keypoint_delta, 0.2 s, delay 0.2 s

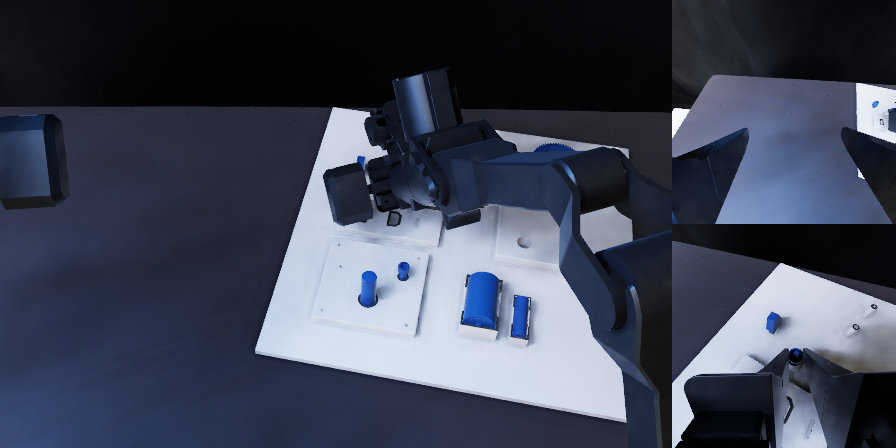R 65 684 647, -22 71 67, 95 0 32, 10. L -285 433 432, -8 63 77, 100 1 9, 86. Camera 723, 0 76 65, 100 0 0

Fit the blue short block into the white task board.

R500506500510500503490500497 L500500500500500500500499500
